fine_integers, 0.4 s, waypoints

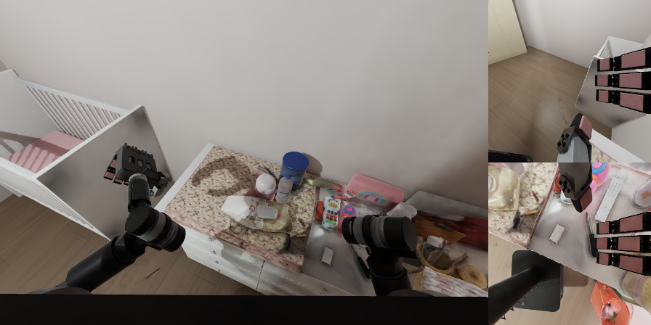R 391 -457 124, 78 -27 -56, -62 -37 -69, 59, tips -29 91 160, -23 151 177, -29 174 153, -25 194 127. L 524 385 278, 40 -9 -91, -39 -92 -8, 61, tips -24 -98 158, -22 -160 172, -29 -182 148, -27 -201 120. Base. Camera 111 -2 862, 68 -1 -73, 0 -100 1
39127,-45748,12356,-20086,15548,-12678,5928,-2892,9092,16029,-2264,15101,17724,-2903,17357,15342,-2530,19413,12709,52439,38469,27766,30030,-6392,6546,6101,-2441,-9773,15789,-2162,-16002,17195,-2863,-18196,14780,-2674,-20078,11989,0,0,0

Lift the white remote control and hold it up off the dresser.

40075,-45502,12180,-20109,15567,-12746,7395,-2927,9073,16048,-1005,16690,19122,-1564,19113,16764,-1267,21118,13979,52438,38469,27766,30025,-6408,6546,6073,-2478,-9750,15830,-2202,-15968,17171,-2877,-18195,14782,-2663,-20107,12009,0,0,-10
